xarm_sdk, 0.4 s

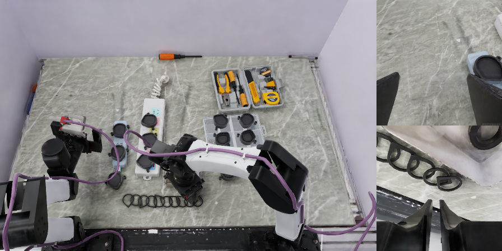R 130 -28 49, -3 0 -100, 60 -80 -2, 10. L 345 311 106, 98 -13 -17, -15 -98 -10, 88. Camera -160 -4 976, 51 -2 -86, -1 -100 1
right.set_servo_cartesian([129.7, -28.2, 48.8, -178.8, 1.4, 36.9])
right.set_gripper_position(99)
left.set_servo_cartesian([344.9, 310.6, 106.4, -148.8, -78.5, -39.4])
left.set_gripper_position(850)

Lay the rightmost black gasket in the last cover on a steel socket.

right.set_servo_cartesian([129.6, -29.7, 35.4, -180.3, 0.7, 37.9])
right.set_gripper_position(94)
left.set_servo_cartesian([344.9, 310.5, 106.5, -148.5, -78.5, -39.7])
